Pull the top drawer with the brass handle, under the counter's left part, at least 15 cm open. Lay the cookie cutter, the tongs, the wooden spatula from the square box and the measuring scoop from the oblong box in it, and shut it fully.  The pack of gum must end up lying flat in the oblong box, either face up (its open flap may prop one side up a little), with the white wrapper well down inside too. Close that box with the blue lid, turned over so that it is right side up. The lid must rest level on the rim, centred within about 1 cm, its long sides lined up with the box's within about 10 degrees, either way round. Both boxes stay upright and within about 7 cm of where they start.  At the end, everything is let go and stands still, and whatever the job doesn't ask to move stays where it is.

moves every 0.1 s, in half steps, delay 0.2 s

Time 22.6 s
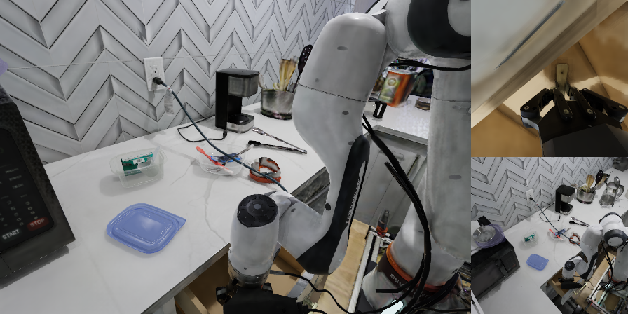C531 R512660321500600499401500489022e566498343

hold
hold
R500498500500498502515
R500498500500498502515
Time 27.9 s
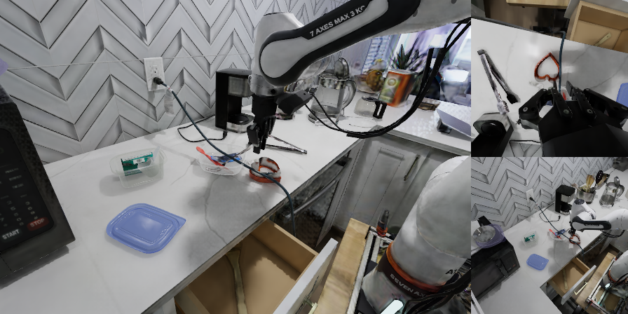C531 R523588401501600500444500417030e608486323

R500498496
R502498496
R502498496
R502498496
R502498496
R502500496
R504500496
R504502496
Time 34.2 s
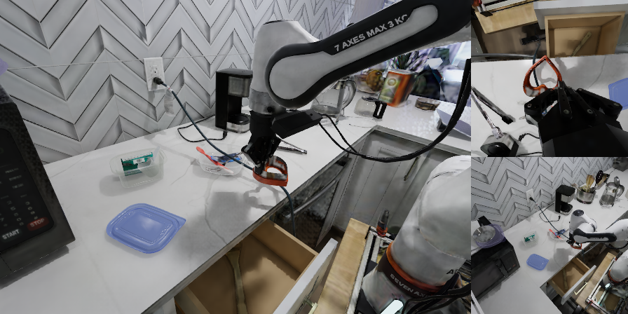C531 R521592374501600499425500434004e616488311

R535570370504524502497
R531600404504520504497
R524626446504512506497
R520642471502508506497
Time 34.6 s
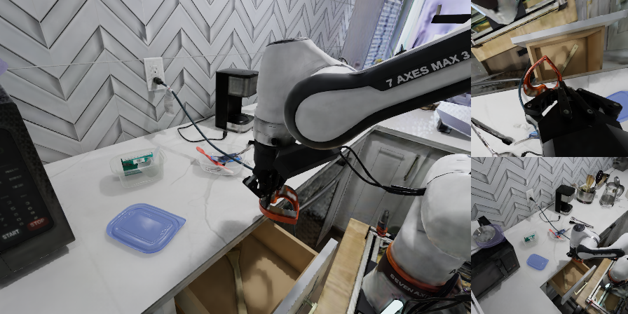C531 R523600350502600499416501445004e623491303

R513650483
R507654484
R503650482
R499648484
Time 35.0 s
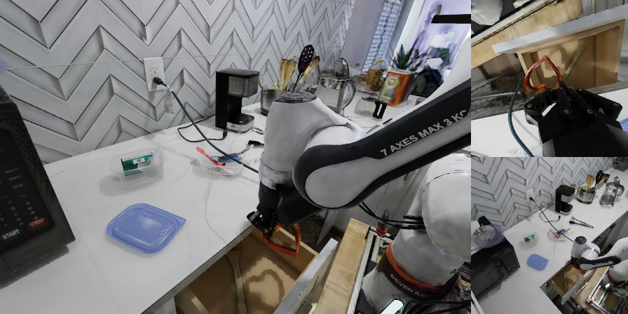C531 R527621346500600501414501448004e617490307

R497632490
R496620494
R494598494
R490580493
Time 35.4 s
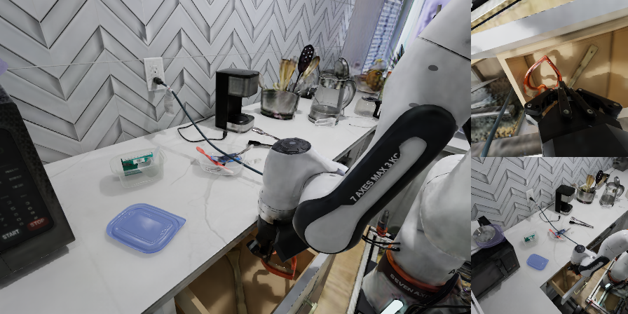C531 R528642344500600501414501448004e596487321

R488550493e441526602
R488526501e465518564
R489510507
R491498511
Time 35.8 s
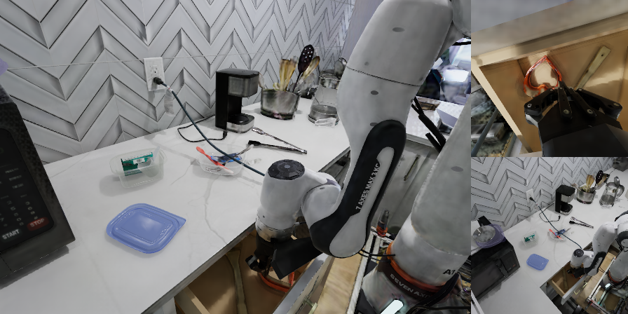C531 R528654343501600499414500448004e582490338

R493494512
R497494512
R499494512
R499494512
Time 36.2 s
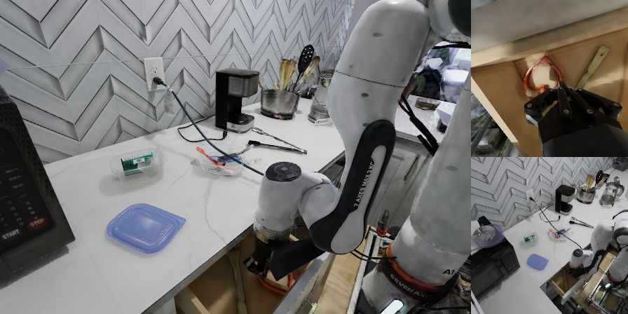C531 R527655342500600498414499449004e579492342

R499494508
R500494504
R500494502
R500494500
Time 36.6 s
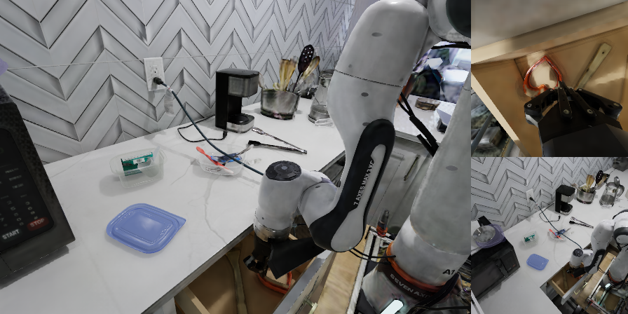C531 R527655343500600498414499449004e580492342

R500494502
R502494502
R502496504
R504498502
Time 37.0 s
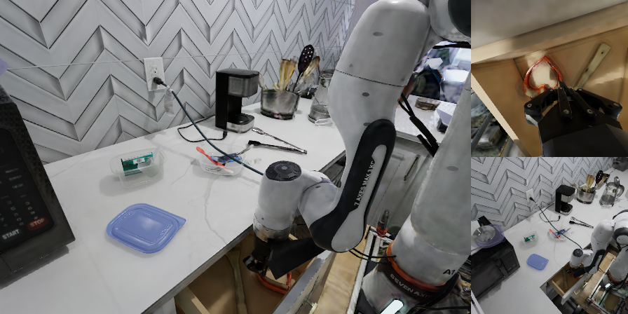C531 R526655343500600499414499449004e580491342

R506500500
R508502499
R508502499
R506502500
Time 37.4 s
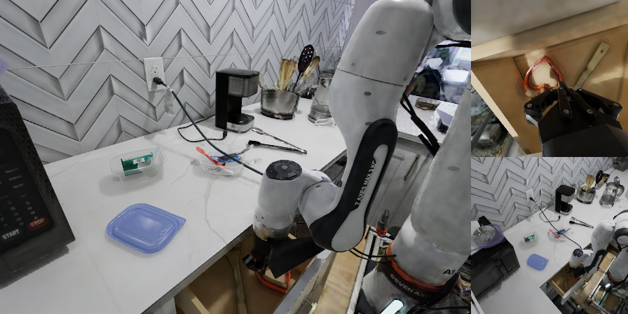C531 R526654344499600499414499449004e580491341

hold
hold
hold
R500500500502500498518
